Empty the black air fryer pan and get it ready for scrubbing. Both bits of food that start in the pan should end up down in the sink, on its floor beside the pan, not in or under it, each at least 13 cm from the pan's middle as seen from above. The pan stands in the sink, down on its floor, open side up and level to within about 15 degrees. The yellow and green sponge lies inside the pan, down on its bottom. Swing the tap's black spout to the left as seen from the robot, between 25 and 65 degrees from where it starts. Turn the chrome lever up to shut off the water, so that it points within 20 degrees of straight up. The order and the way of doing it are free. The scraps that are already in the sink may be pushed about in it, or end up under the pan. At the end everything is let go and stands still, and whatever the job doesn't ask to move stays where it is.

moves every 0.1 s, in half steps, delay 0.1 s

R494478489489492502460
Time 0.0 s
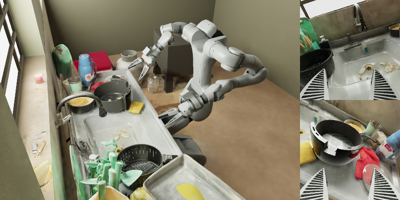C534 R464713644431568473438466571119e551676735 L509718521413536468476527593118e661681585

R486454475478482506460
R466432453468480510460
R455420428461478511460e529546475
R446438400468486508460e469488504
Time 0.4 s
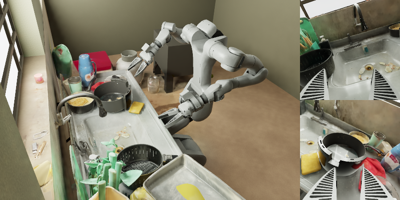C534 R460704637434559454430474567055e554686730 L509718521413536468476527593118e661681585

R449476384479496502460
R440486380487500504472
R434480379489502504492
R432480379491504504500
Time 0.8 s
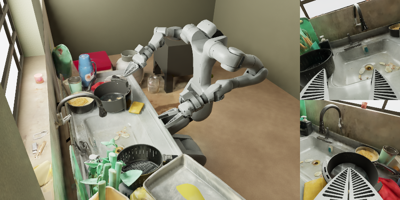C534 R450701613435551443428485568000e540681730 L509718521413536468476527593118e661681585

R427474380490504508500
R423474379490504508500
R406454352486506511500e360658328
R399442303481502513500e355674279
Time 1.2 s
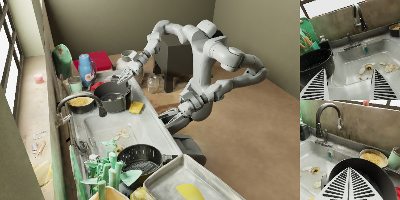C534 R441705600434550445432489572000e519673724 L509718521413536468476527593118e661681585

R411434255479496512500e354652244
R422428228481492515500e368610232
R430424238481492515500e399564252
R438434284482496509500e441528299
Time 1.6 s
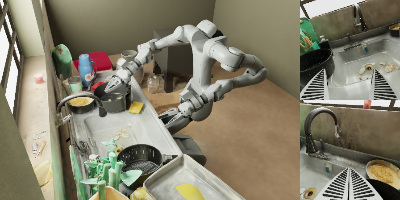C534 R425704571430543443435494575000e504695695 L509718521413536468476527593118e661681585

R445460341485500503500
R469482376489502502500
R488484392490502500500
R517486403494500501500e518508406
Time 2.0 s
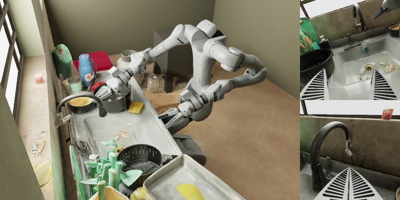C534 R415699540429536440435498576000e498698664 L509718521413536468476527593118e661681585

R535488411e530512408
R541500402
R531506394
R515494389
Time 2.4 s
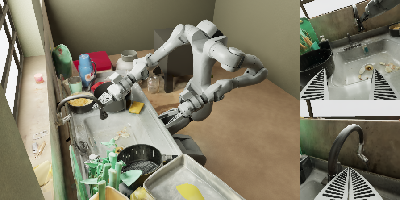C534 R420698521428535440435499576000e502699646 L509718521413536468476527593118e661681585

R503488389e528466395
R493486389e530456396
R493494387
R490490413
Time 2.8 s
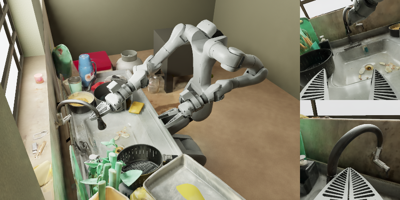C534 R419699500428535440436499577000e506692627 L509718521413536468476527593118e661681585

R492486435
R497488465
R503488484
R503492493
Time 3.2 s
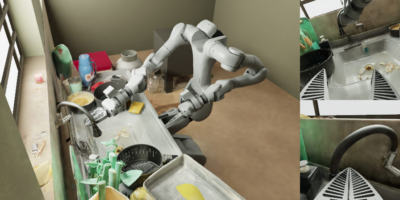C534 R417698490428535440436500577000e508684618 L509718521413536468476527593118e661681585

R503492494
R503492494
R503494496
R501496496
